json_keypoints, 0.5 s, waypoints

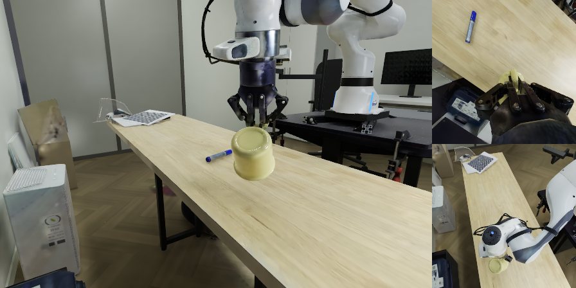R 649 100 144, -16 -11 -98, -55 84 0, 16. Camera 1060 501 266, -57 -78 -26, -81 59 0
{"arm": {"points": [669.2, 113.1, 261.8, 659.4, 84.7, 144.2, 639.5, 115.1, 144.1]}}

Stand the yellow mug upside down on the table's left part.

{"arm": {"points": [623.0, 163.9, 233.4, 653.8, 159.3, 117.1, 650.1, 179.0, 117.0]}}
